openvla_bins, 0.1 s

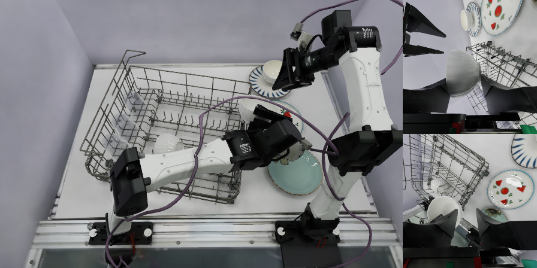R 246 -151 740, -58 10 81, 81 -6 59, 48. L 170 -48 714, 35 -46 81, -18 82 55, 63. Camera 856, 0 -50 -87

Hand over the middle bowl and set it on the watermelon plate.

128 128 128 127 128 128 139 128 128 128 128 128 128 115
